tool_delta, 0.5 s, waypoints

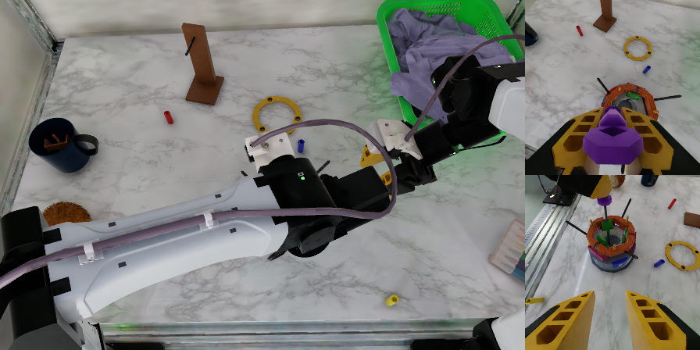R 152 570 286, -73 67 -11, -16 -1 99, 36. L -14 540 253, -24 73 64, 95 2 32, 19. Camera 696, -4 89 45, 100 5 0

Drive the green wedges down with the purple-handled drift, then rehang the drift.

R500500500500500500499 L477501521499499501481
